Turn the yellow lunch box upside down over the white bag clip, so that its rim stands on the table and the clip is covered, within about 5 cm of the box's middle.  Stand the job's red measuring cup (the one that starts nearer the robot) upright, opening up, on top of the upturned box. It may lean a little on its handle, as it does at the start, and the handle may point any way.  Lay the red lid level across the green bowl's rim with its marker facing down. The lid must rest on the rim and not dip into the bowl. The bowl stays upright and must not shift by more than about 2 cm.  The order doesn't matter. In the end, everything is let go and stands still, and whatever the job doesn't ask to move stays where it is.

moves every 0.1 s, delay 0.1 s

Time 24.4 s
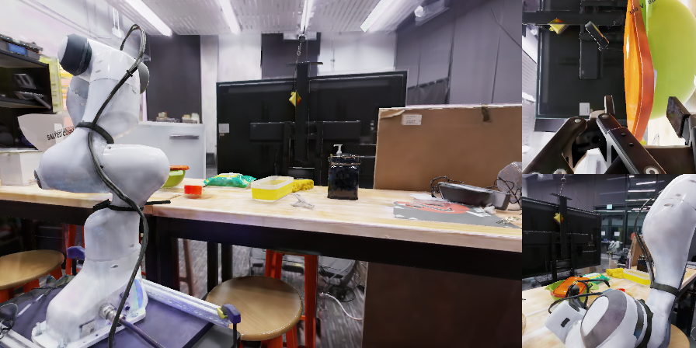C508 R361537541561498579502600502054e391455439

R479490469
R487472473499502503478
R495456478499502504478
R515456489498505508480
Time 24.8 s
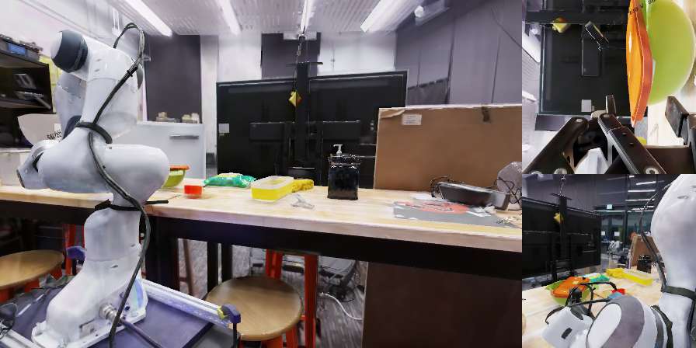C508 R354533533562498579501600502047e389453435

R532464498497506511490
R543477505495507514500
R549486508495507516500
R550491509495507516500
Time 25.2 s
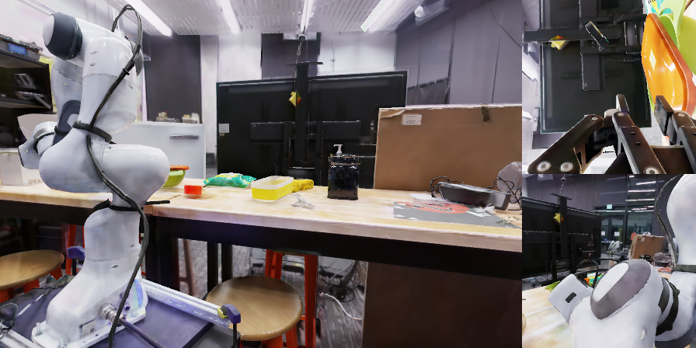C508 R362522532567505574492600501031e394447425

R549492509495507516500
R536495506496505513500
R536495505496505513500
R537496504496505514500
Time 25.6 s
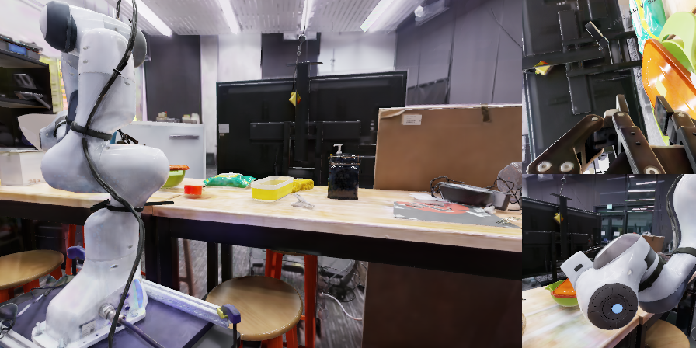C508 R376518535571516568479598499031e399443417

R542495505495506516500
R534496504496505513500
R536495502496505513500
R537497501496505513500
